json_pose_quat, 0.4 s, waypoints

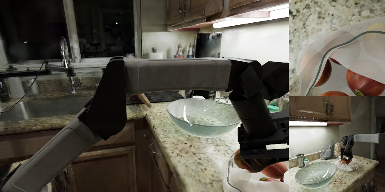R 540 -188 84, 47 -27 -84, -80 -54 -28, 60. Camera 138 -343 366, 46 83 -31, 87 -49 -2
{"arm": {"position": [0.540, -0.188, 0.084], "rotation": [0.003, -0.829, 0.481, -0.283], "gripper": 0.060}}

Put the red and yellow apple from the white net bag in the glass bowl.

{"arm": {"position": [0.569, -0.121, 0.207], "rotation": [0.043, -0.833, 0.350, -0.427], "gripper": 0.055}}
